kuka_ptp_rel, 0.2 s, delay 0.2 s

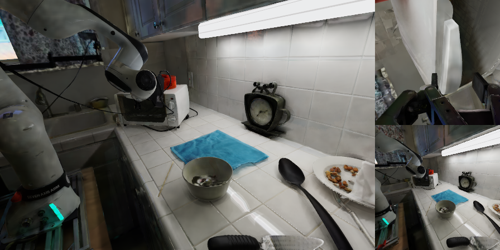R joints 5 -16 -2 -152 82 113 153, 416 238 187, 13 93 -36, -31 -30 -90, 49. Camera 168 -686 395, 46 80 -38, 85 -53 -8

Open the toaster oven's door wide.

PTP_REL {A1 -0.07, A2 -0.55, A3 -0.06, A4 -0.39, A5 -0.07, A6 -0.02, A7 0.08}
GRIP(50.3)
